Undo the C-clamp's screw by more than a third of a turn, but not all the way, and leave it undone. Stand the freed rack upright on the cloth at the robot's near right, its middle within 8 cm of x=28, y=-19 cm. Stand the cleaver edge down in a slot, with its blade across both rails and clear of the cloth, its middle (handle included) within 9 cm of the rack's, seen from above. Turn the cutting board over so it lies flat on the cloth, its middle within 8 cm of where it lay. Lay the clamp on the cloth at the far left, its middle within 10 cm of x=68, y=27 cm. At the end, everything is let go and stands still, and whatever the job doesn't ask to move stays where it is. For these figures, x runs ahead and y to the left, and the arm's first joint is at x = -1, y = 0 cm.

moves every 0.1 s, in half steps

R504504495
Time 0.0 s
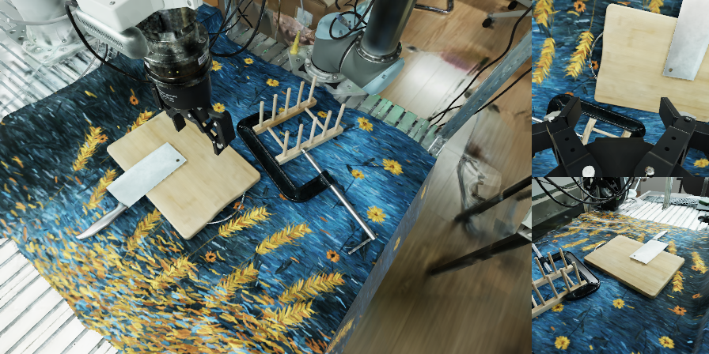C561 R473612327502600499584498445087

R518514478500504500500
R539528455500508500500
R567546427500514500500
R597564403502520499500
R629582383503526501500
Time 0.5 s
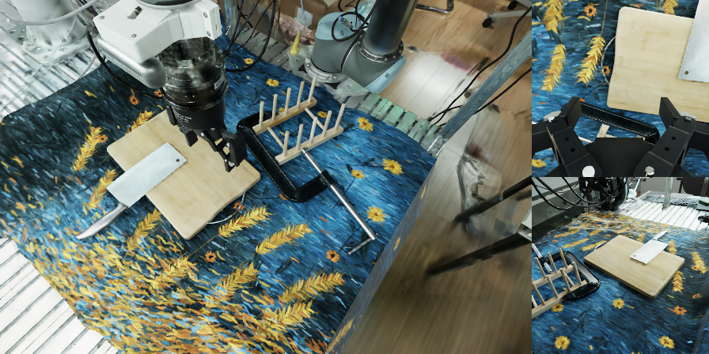C561 R480616319502600499581498441087

R659596371503530501500
R685606365503532501500
R649584397501526502500
R665588402501526502500
R678592408501528502500
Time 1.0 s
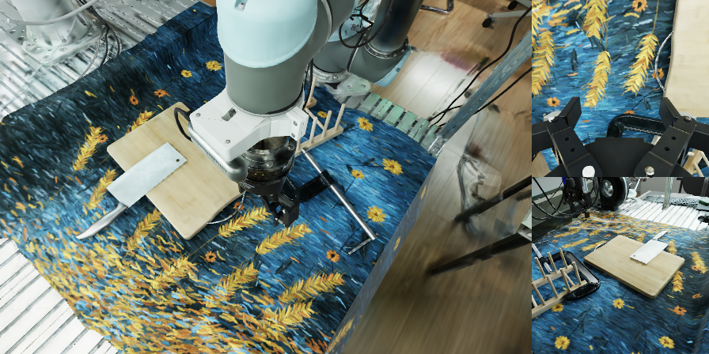C561 R501629303501600500572499430087

R700600411501530502500
R713604418500530500500
R712602432500530500500
R693592448500526500500
R666578463500522500500
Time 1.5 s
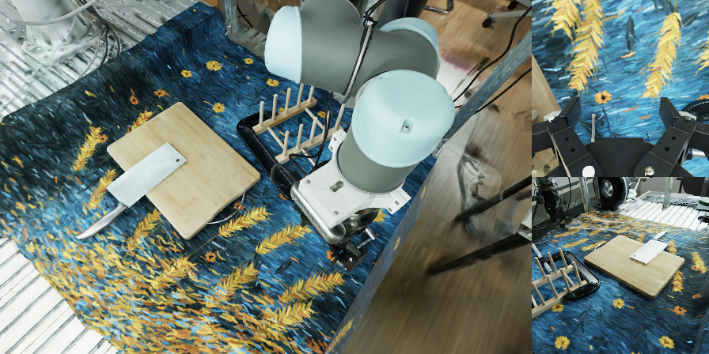C561 R534645290501600500559499420087

R624558475500516500500
R580538487501510502500
R546522492501506502500
R523512496
R511506499
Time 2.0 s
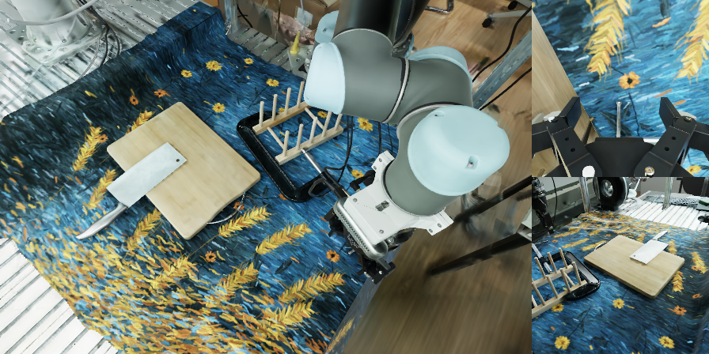C561 R546650287500600500555500416087

R504504500
hold
hold
hold
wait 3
R500506500499500498477
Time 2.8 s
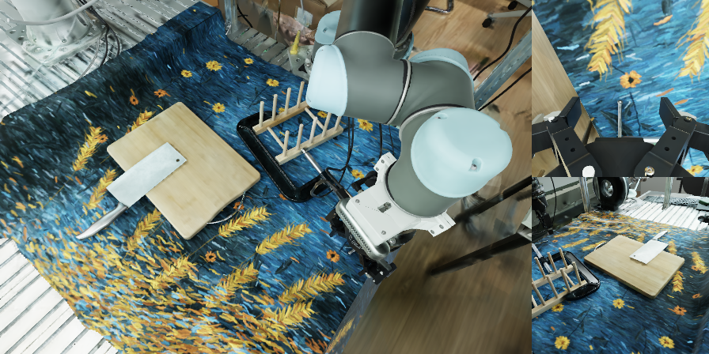C561 R547651287500600500555500416087

R502512499499500498477
R502518499499500498460
R502522499500500500460
R502524499500500500460
R502526499500500500460
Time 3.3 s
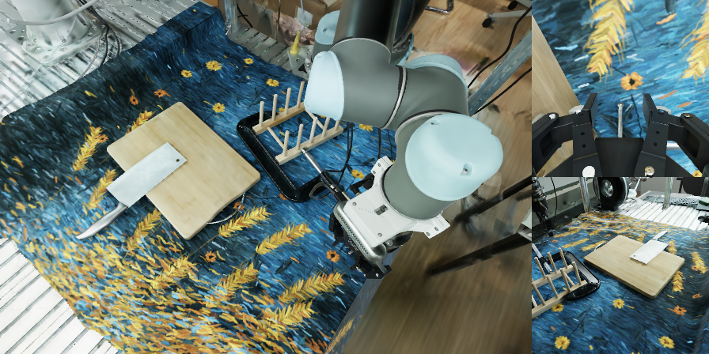C561 R547653287501600500555500416050

R502526499500500500460
R503528501500500500460
R503528501500500500461
R501530502500500500473
R506528503500500500483
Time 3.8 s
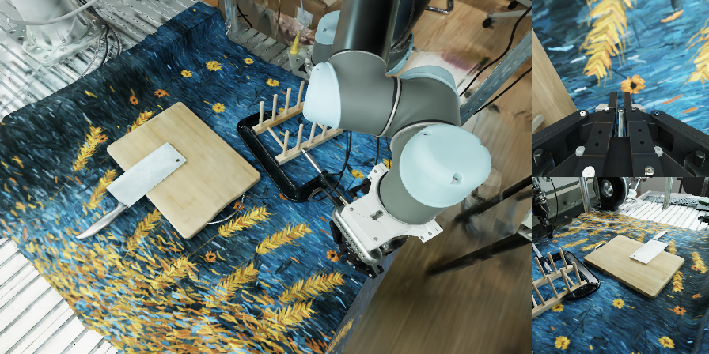C561 R547658287501600500555500416006

R511524507500500500491
R521518513
R529510518
R533504522
R536498523
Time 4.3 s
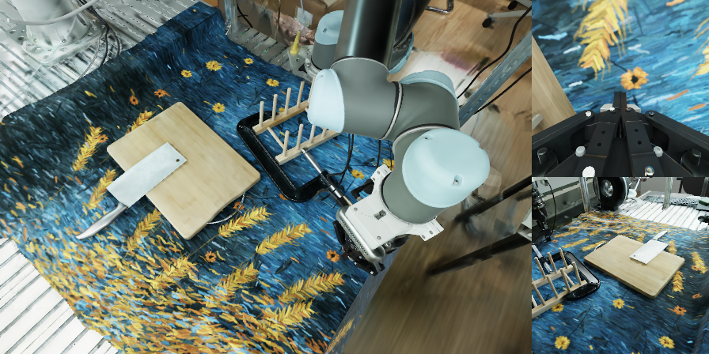C561 R550661290501600500555500416001

R539496524
R539496524
R539496524
R540496526
R539496524
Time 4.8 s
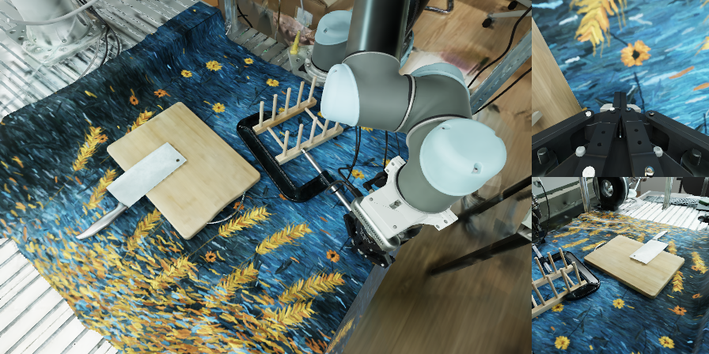C561 R556661293501600500555500416001

R536496523
R526488517
R518478511
R507462505500500500514
R504448502500500500511
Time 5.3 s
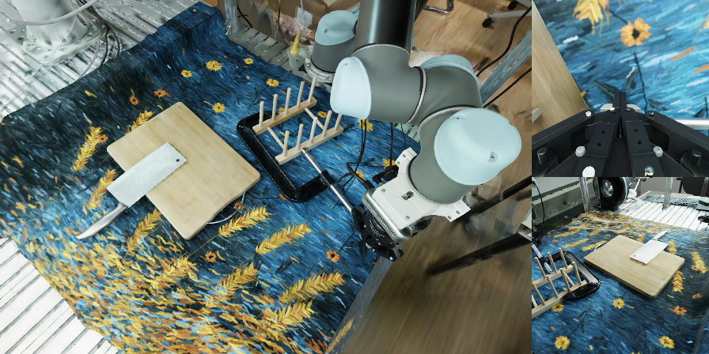C561 R560659296501600500555500416001

R499436498500500500524
R499428498500500500524
R499442498500500500514
R499458498498500501512
R499474498
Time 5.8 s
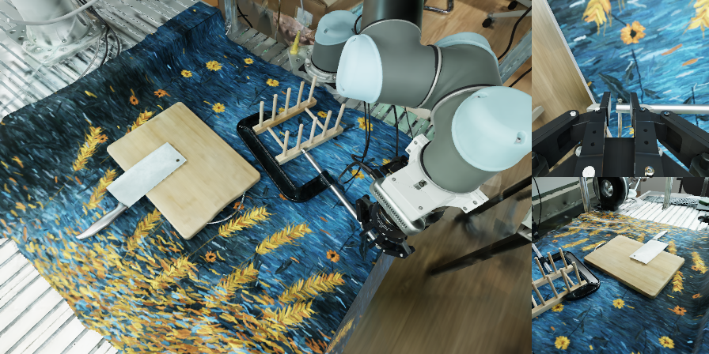C561 R560651296501600500555500416025

R499484498
R500490500
R502492499
R502494499
R500496500
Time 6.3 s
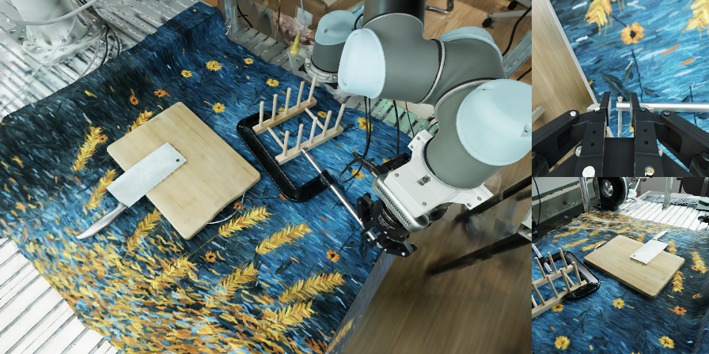C561 R560649296500600500555500416025

hold
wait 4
R526516513498500505500
R581544546491500517500
R632570582484500528500
R642572592480500530500
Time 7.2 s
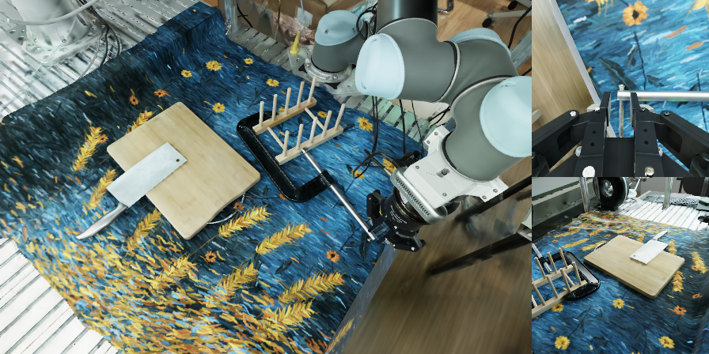C561 R567653300494600497555501416025

R612556576483500523500
R572536553488500516500
R538520531493500508500
R519510517
R509506508
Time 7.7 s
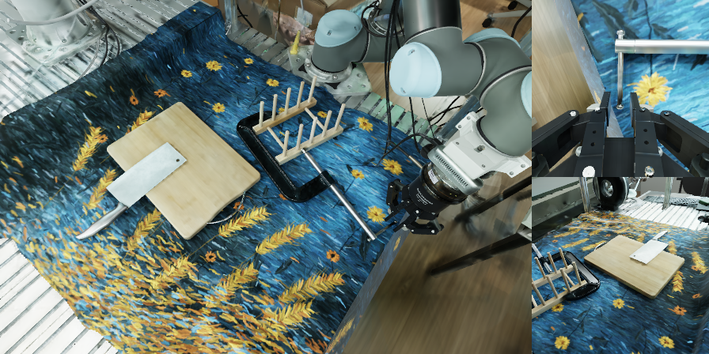C561 R578659308486599491555500416025

R505502504
hold
hold
hold
hold
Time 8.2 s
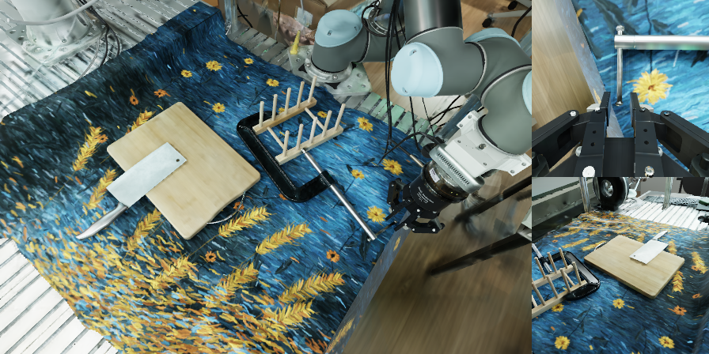C561 R579659308486599491555500416025

R499500498500500500476
R499500498500500500476
R499500498500500500476
hold
R499500498500500500487
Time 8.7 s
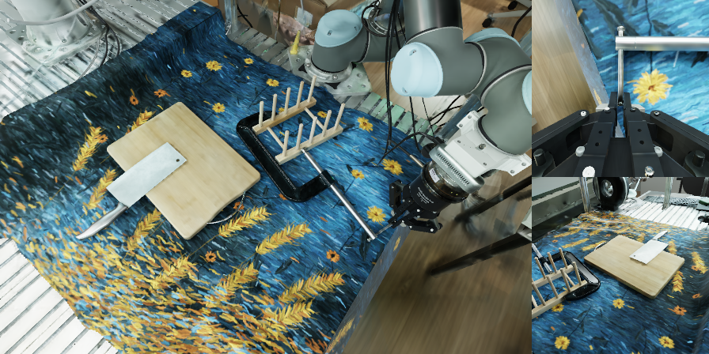C561 R579659308486599491555500416009

R499500498500500500492
R500500500500500500492
R500500500500500500492
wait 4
R499486498
R496472498
R492456493503500494492
R485442490506500487492
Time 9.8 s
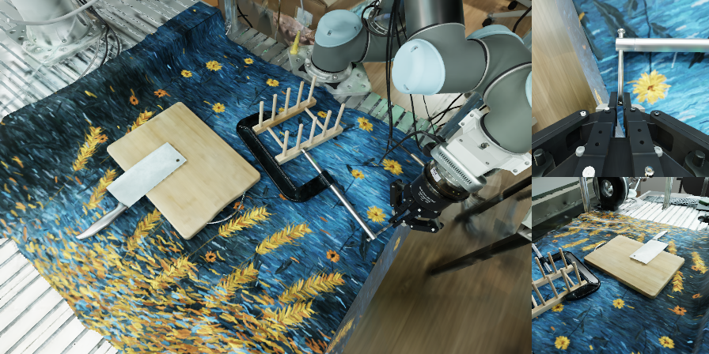C561 R579657308486599491555500416009

R481442488514500476492
R480446489521500465492
R480452489528500456492
R480458489531500450492
R479462487535500448492
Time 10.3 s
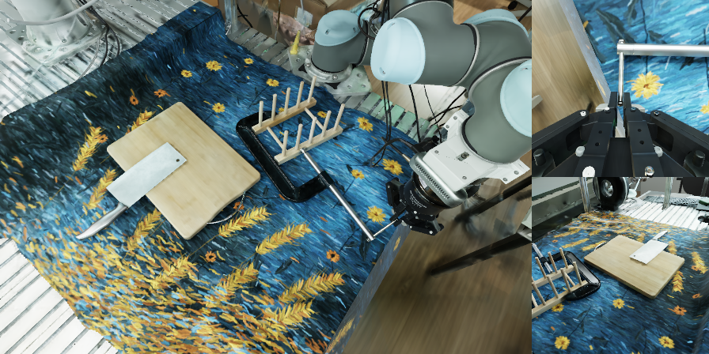C561 R576649306505600503555500416009

R478464485536500445492
R478470485533500449492
R479474487531502453492
R479478487526502457492
R485484490519502469492
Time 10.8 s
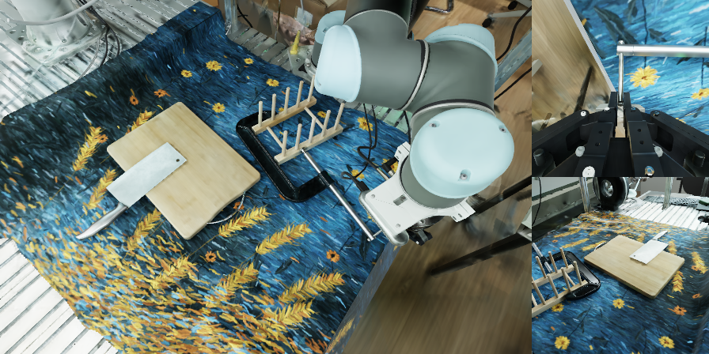C561 R573645304528594518555500416009

R486486492516500472492
R488488491516500475492
R489490493516500475492
R489490493516500475492
R490492494513500479492
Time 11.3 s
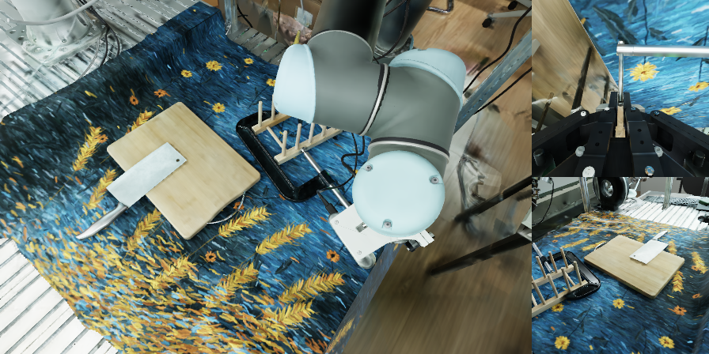C561 R571643303541587526555500416009

R490492494512500481492
R492494493511500482492
R492496493512500484492
R492496493512500484492
R493496495510500485492
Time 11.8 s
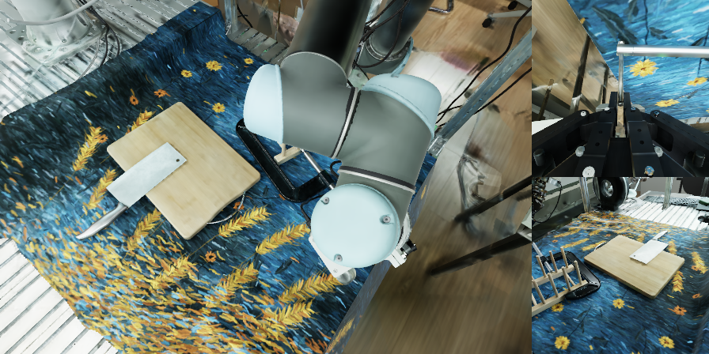C561 R569642302549581532555500416009

R493496495508500486492
R493498495508500486492
R494498497507500489492
R494498497507500489492
R494498497507500489492
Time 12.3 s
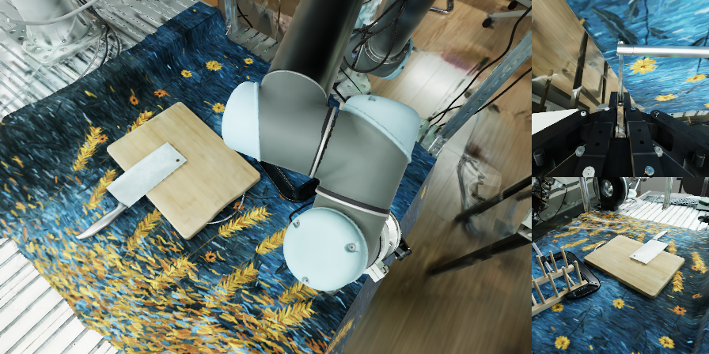C561 R568642301554576536555500416009

R494498497507500489492
R494498497507500489492
R494498497507502489492
R494498497507502489492
R494498497507502489492
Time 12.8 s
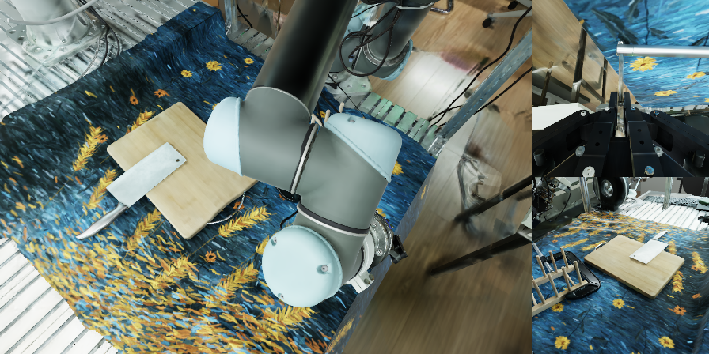C561 R567642300559571538555500416009

R496498498507500489492
R496498498505500493492
R497498499503500494492
hold
hold
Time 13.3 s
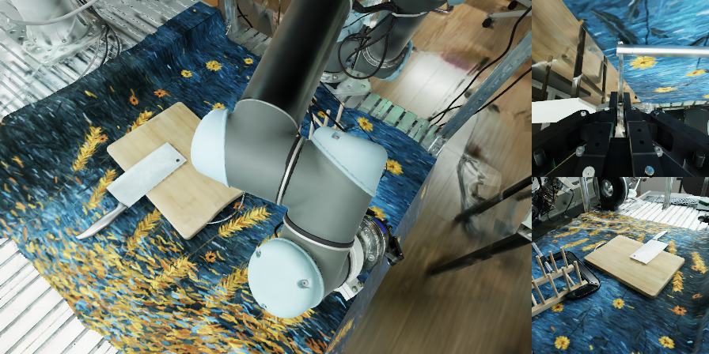C561 R567642300561568540555500416009

hold
R500498500500500500514
R500500500500500500510
R503502501492500514510
R505504502484500528510
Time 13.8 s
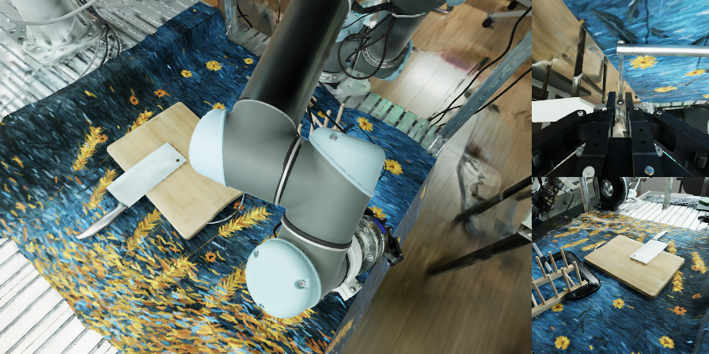C561 R566642300562568540554499416013

R511506507474500540505
R519506512468500548500
R522508515465500552500
R525510516464500555500
R525512516463500556500
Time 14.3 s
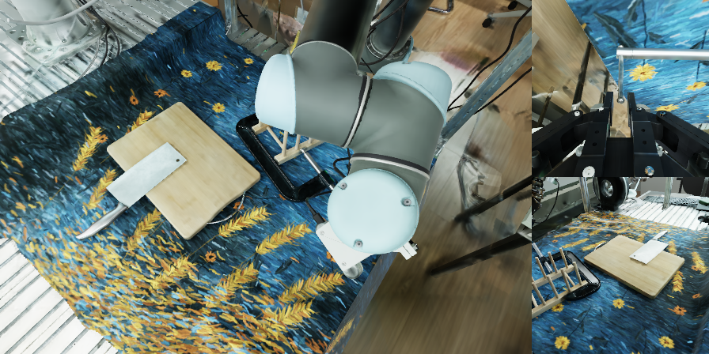C561 R569643302542587527555500416018

R522512515463500556500
R519512512463502556500
R514510508463502556500
R507508505463502553500
R503504501463500553500
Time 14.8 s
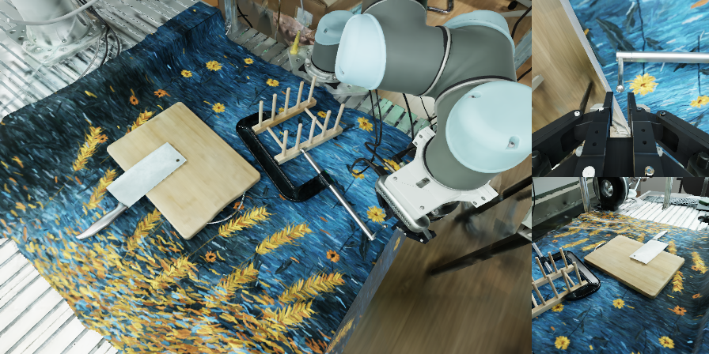C561 R572645304515598510555500416018

R498502497472500539482
R494500494481500527482
R485500490488500516482
R478500485495500507490
R471500482498500504493
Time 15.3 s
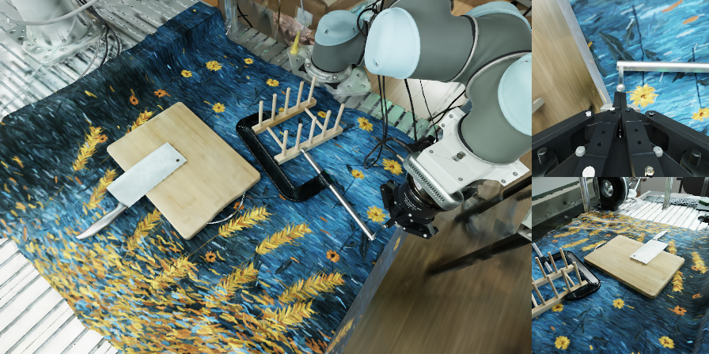C561 R571645303501600501555500416001

R467502478
R463502475
R462504473
R462506473
R462510473
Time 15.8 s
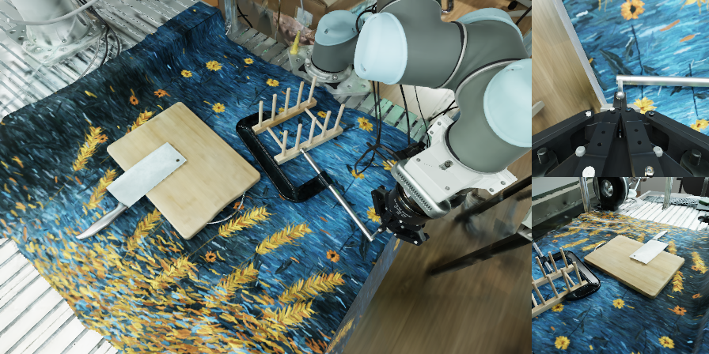C561 R565646299501600501555500416001

R462512473
R462514473
R462518473
R463520475
R464522477
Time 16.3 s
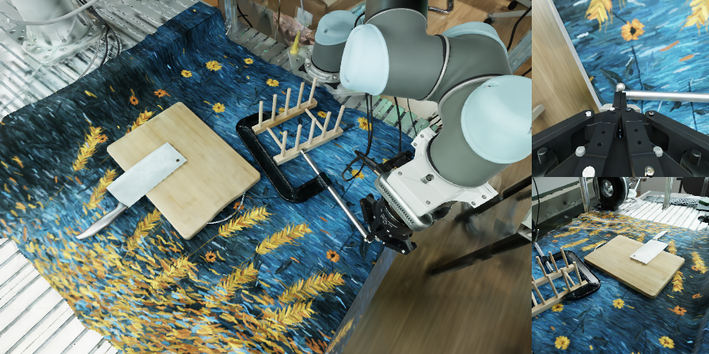C561 R560648296501600501555500416001

R464524477
R467526478
R467528478
R469530478
R472532479
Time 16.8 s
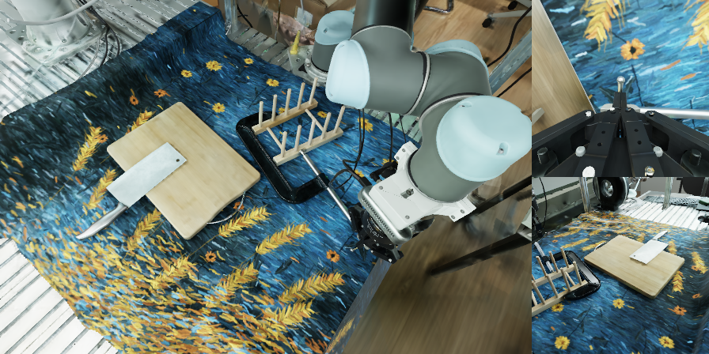C561 R555652293501600501555500416001

R473534481
R477534483
R484508488
R491482496
R501446502498500501514
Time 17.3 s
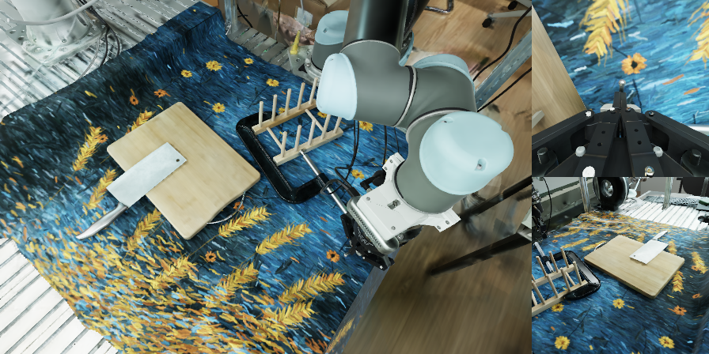C561 R552655291501600500555500416001

R508418507498500501510
R518382511498500501528
R525358516498500501528
R526354517500500500530
R526356517500500500529
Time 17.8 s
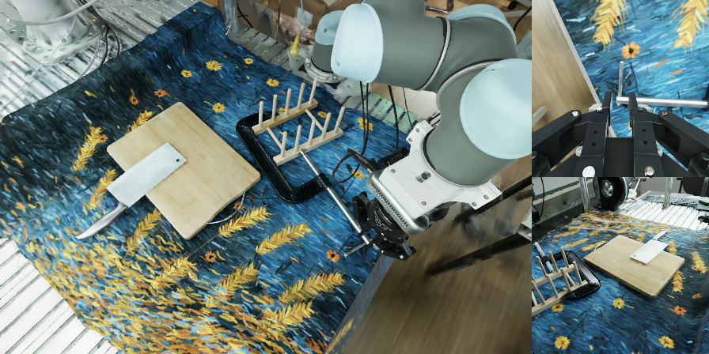C561 R555638292501600500555500416025

R520392514500500500519
R515428510498500501512
R508458507
R505478502
R503488501
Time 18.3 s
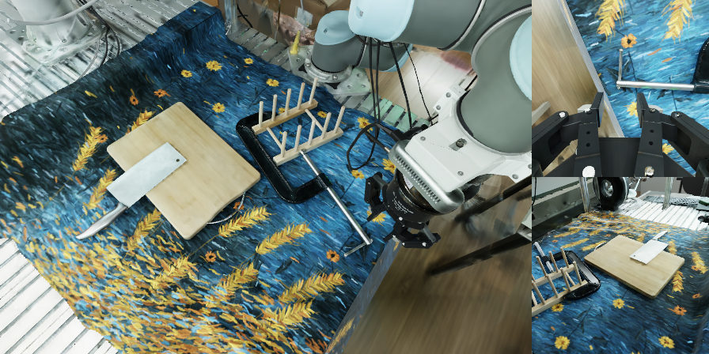C561 R557628294501600500555500416040

R500494500
hold
hold
hold
hold
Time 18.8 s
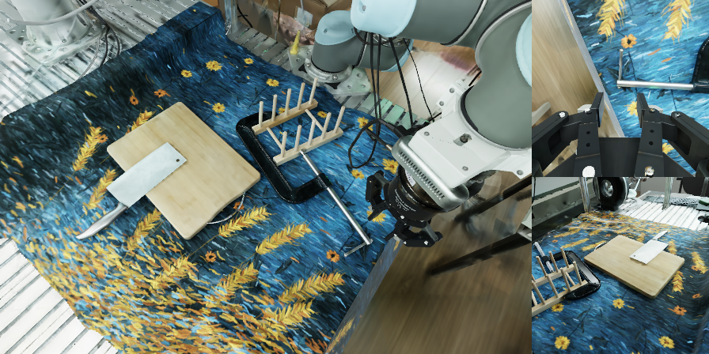C561 R557627294500600499555499416040

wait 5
R488496516
R457484554
R418470615502502499500
R383460686500504500500
R366464749
R394474710
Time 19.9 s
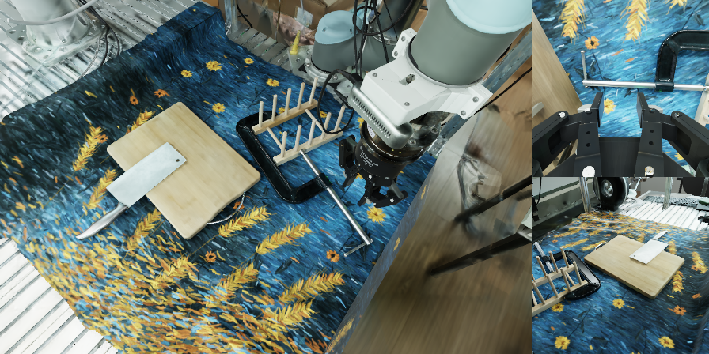C561 R544623313500600500554499416040

R407490737500504500500
R429510747
R450514696
R466528699500504500500
R481536677
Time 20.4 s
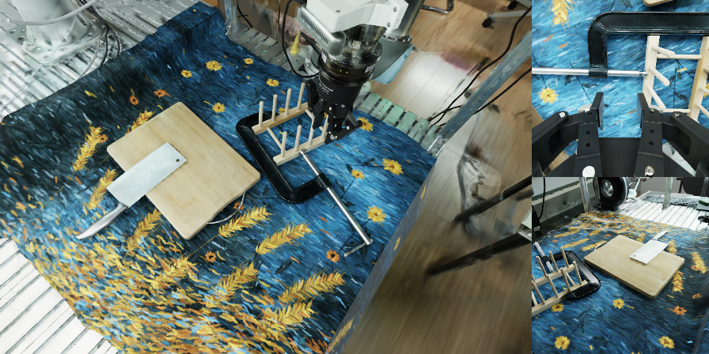C561 R533623346500600499552499415040

R489536647
R497528603
R499520563
R501512534
R500506516
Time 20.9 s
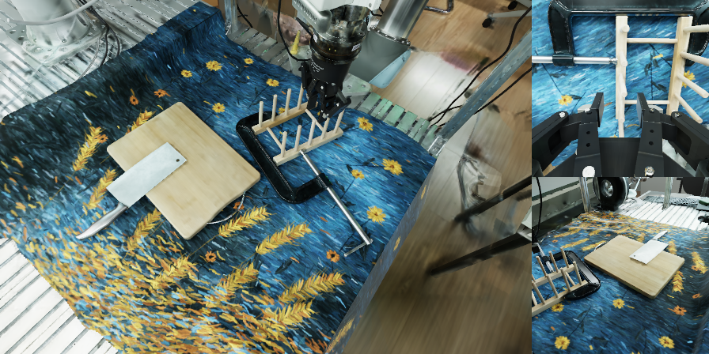C561 R532627361500600499552499414040

R500502509
hold
hold
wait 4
R500524496
R498572497
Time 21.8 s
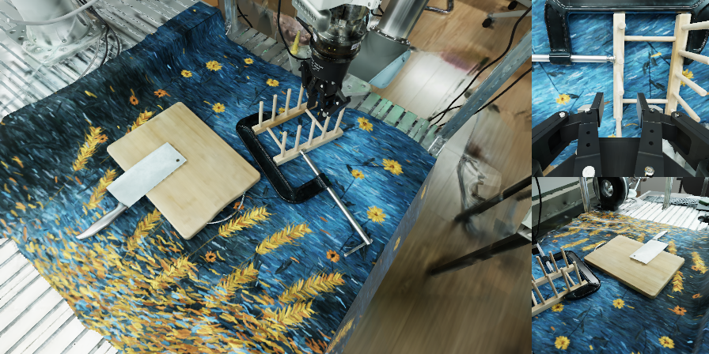C561 R532628362500600500552499414040

R498596497
R499586498
R500562500
R500536500
R500518500
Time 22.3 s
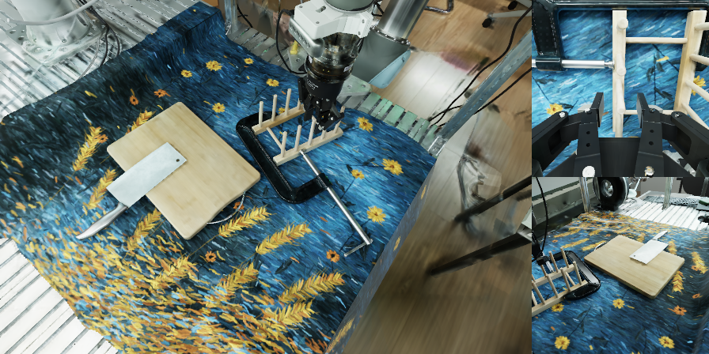C561 R532639362500600499552499414040

R500508500
hold
hold
hold
hold
hold
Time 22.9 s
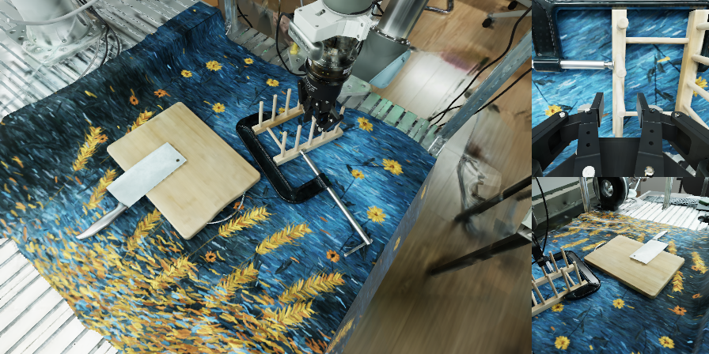C561 R532640362500600499552499414040

R500498500500500500460
R500498500500500500460
R500498500500500500460
hold
R500500500500500500472
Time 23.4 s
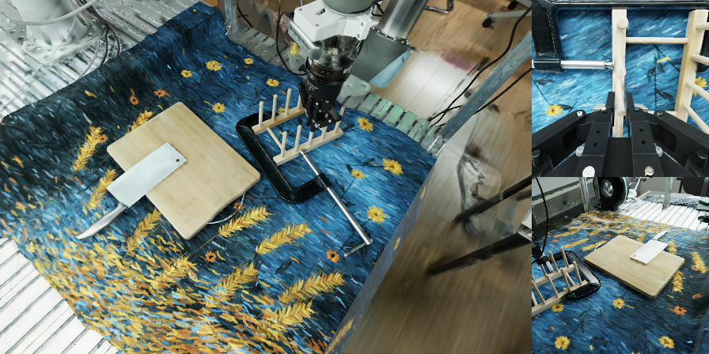C561 R532639362500600499552499414014

R500500500500500500486
R500500500500500500491
R500500500500500500491
R500500500500500500491
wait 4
R500492500
R500482500
R500472500
R499462498
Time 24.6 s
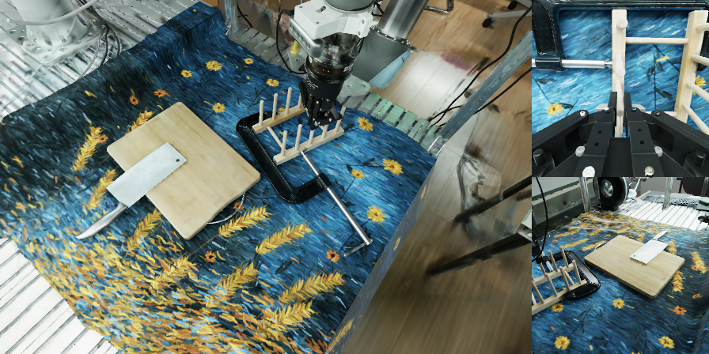C561 R532638362500600500552499414010

R499452498
R499442498
R500432500
R500426500
R500440500
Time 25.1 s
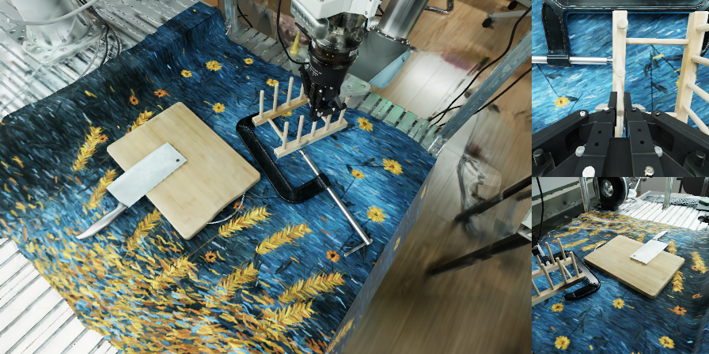C561 R532630361500600500552499414010

R500458500
R500476500
R500488500
R500494500
hold
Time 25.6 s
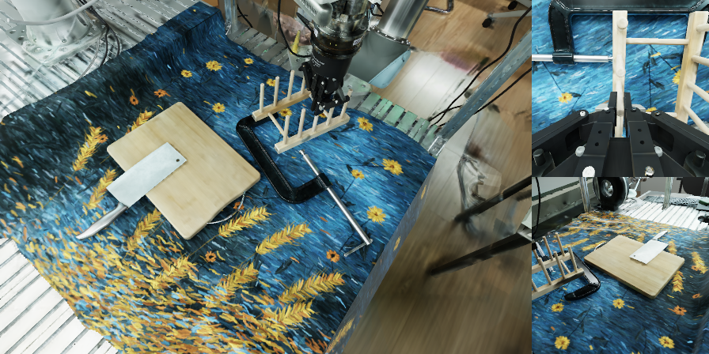C561 R532625361500600499552499414010

hold
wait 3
R493502504
R475506509
R447508521
R416512534
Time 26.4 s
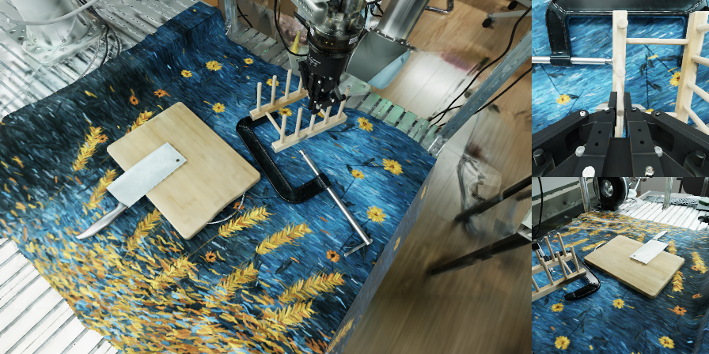C561 R530625362500600499552499414010

R385516552
R361520572500498500491
R346522594
R340524616
R343526633500496500491
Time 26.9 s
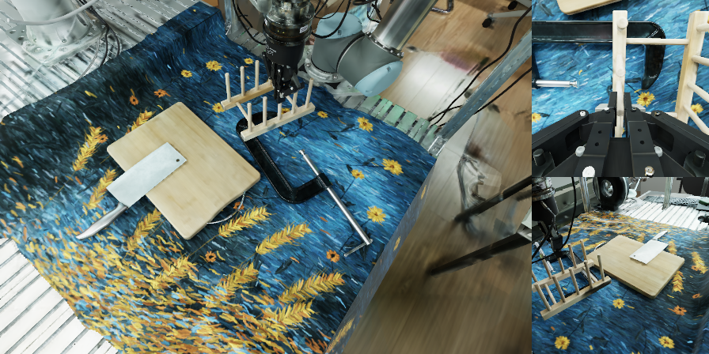C561 R508628374500600500552500415010

R353526646
R367526651
R387524649
R409522639
R432518619499498498491
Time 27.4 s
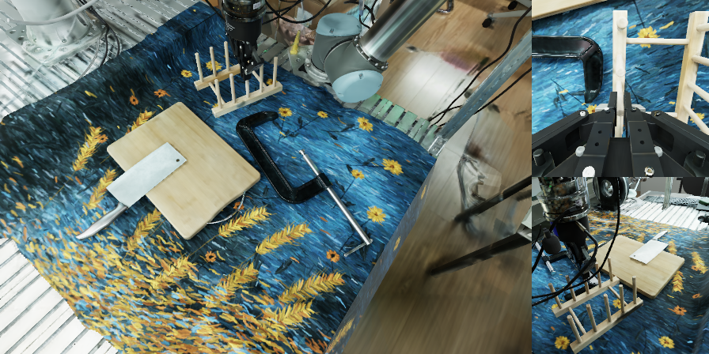C561 R489631395500600500553500415010

R452514589
R471508558
R485506534
R492504518
R496502509
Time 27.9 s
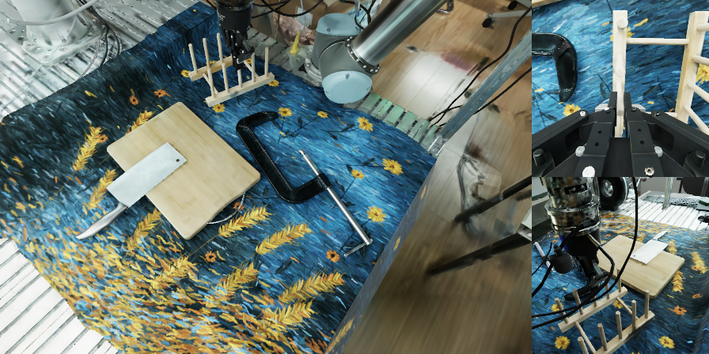C561 R484633404501600499554499416010

R498502504
hold
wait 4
R500512500
R499536498
R499546498
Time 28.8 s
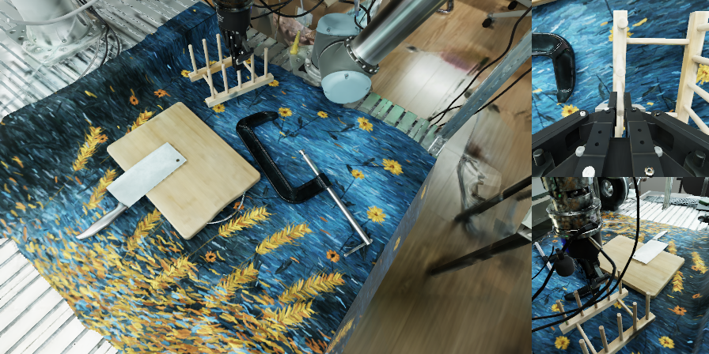C561 R484634405501600499554499416010

R499542498
R500530500
R500516500
R500508500
hold
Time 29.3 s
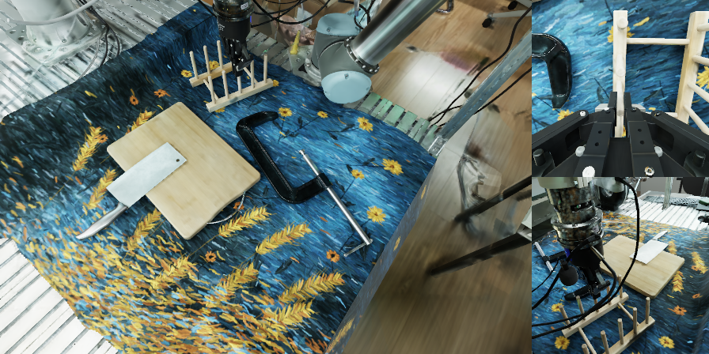C561 R484639405501600499554499416010

hold
hold
R500498500501500502517
R500498500501500502517
R500498500501500502517
